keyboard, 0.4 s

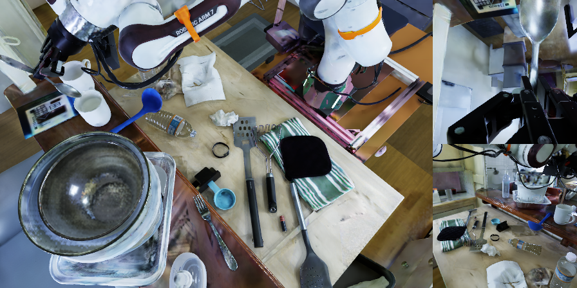R -424 515 453, -76 61 -22, 28 0 -96, 14. Camera 917, 0 89 45, 100 0 0

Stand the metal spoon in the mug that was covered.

> a1 f26 w8 x14
